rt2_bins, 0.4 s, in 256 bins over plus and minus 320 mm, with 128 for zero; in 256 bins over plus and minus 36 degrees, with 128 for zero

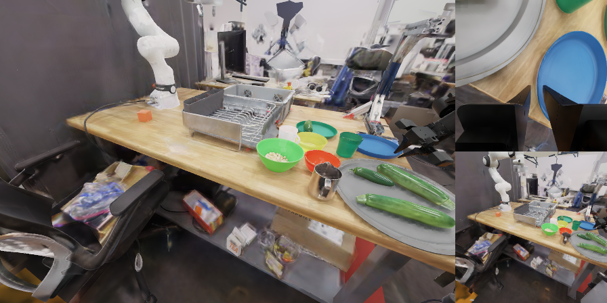R 457 -190 35, 35 24 -90, 93 2 37, 17. Camera 12 525 390, 83 -13 -54, -15 -99 1

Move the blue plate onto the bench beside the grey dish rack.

0 130 129 123 128 128 128 200
